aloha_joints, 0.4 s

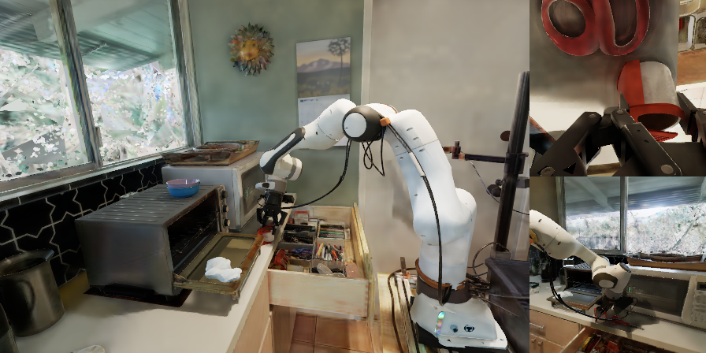R joints -26 25 -1 -103 31 116 -128, 585 -180 271, 6 46 -88, -99 12 0, 48. Camera 206 789 757, 36 -91 -23, -93 -36 -5
[-0.448, 0.444, -0.020, -1.803, 0.539, 2.025, -2.228, 0.54]

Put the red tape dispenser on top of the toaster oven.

[-0.448, 0.436, -0.020, -1.810, 0.539, 2.025, -2.228, 0.09]
